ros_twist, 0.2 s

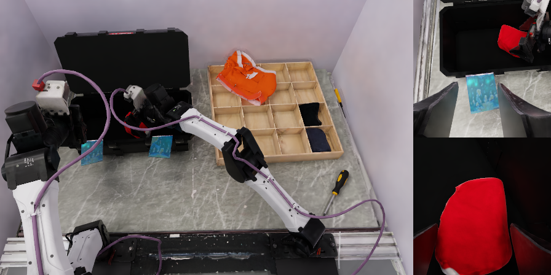R 435 228 52, 32 77 -56, 92 -40 -2, 89. L 261 344 294, 87 0 -49, -1 -100 -1, 49. Camera -180 16 949, 52 -3 -85, -2 -100 2

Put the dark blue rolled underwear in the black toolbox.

right_twist: {linear: {x: 0.002, y: 0.000, z: 0.002}, angular: {x: 0.01, y: 0.01, z: 0.01}}
right_gripper: {position: 0.089}
left_twist: {linear: {x: 0.000, y: 0.000, z: 0.000}, angular: {x: 0.00, y: 0.00, z: 0.00}}
left_gripper: {position: 0.050}
